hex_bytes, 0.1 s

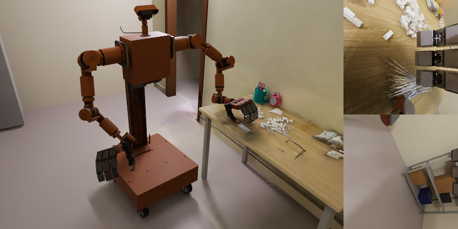R -258 970 1148, 46 80 -39, 71 -7 71, 114, tips -129 -30 147, -226 -162 111, -205 -196 107, -176 -221 95. L 504 958 1661, 18 97 -15, 90 -22 -37, 40, tips -135 64 124, -135 107 126, -111 134 126, -86 158 115. Base. Camera 987, 0 47 88, 100 0 0

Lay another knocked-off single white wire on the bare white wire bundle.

8008008008008008000008008008008008008008008008008008008008057FA7B7800800800AB780080080080F7F27FF800800800800800800800800800
